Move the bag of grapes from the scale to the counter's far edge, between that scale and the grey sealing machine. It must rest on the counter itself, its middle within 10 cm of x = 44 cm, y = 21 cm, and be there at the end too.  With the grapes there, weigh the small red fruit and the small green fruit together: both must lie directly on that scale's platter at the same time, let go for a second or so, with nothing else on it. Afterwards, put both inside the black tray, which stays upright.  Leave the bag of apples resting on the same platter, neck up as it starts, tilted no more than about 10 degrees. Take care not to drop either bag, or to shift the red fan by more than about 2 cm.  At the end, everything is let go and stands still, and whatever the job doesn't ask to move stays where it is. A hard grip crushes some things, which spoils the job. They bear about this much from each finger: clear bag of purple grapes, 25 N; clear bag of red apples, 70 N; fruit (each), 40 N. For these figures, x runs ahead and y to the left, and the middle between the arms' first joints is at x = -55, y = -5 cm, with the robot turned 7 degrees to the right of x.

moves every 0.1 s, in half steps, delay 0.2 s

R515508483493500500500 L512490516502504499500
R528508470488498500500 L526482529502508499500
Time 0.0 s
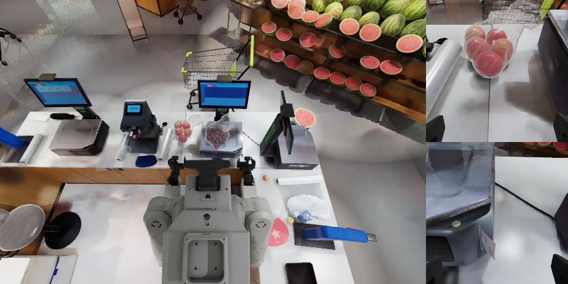C560 R557826394503538593600496498089e549813234 L430820394502534594600500498089e433813235

R543512456484498501500 L536470546504510500500
R546512454483498499500 L543462553506512498500
R545514452481498500500 L544464555506514498500
R543514451481496500500 L542464554504514500500
R544512453483496499500 L541466552503512501500
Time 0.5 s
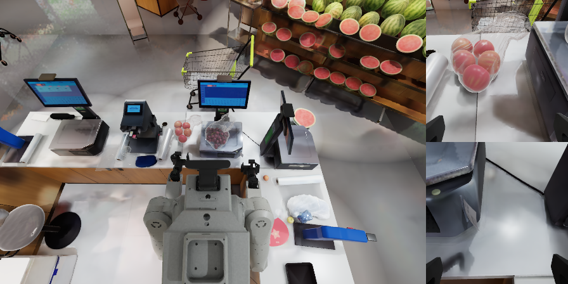C560 R565831384503550587600496498089e553810229 L437815402509531595600499491089e432817243

R544512453483496499500 L543464553504512500500
R543514451482498502495 L546466554504512500500
R543512451481498500495 L545468552504512502500
R544512453481496500500 L547468551505510504500
R542512454482496502500 L548468550505510504500
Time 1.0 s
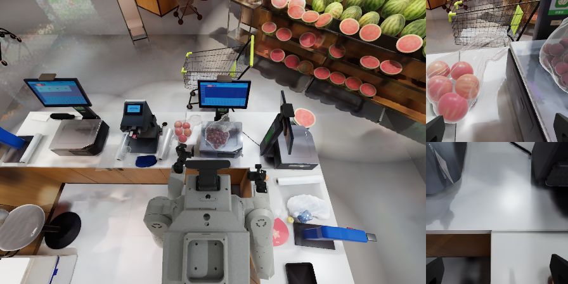C560 R576836371502565576600497499086e560805222 L448808414519528594598500480089e430821258

R546514454481496500500 L552472548505510504500
R544516453481496500500e553470478 L553472547503510505500
R544514453481496500500 L553474547504508507500
R545516452481498500500 L556474547505506508500
R545518452481498500495 L557476544504506510500
